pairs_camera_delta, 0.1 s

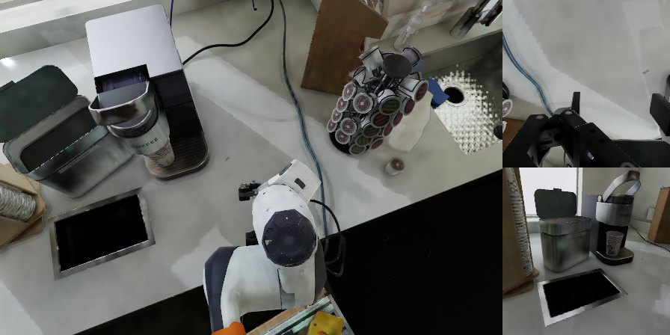R 43 42 697, -1 -14 99, -100 3 -1, 70. Camera 860, 0 -36 -93

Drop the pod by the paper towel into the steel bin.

position x=+48 y=-5 z=+7 rotation rx=+1.0 ry=+2.7 rz=+5.4 grip=+1
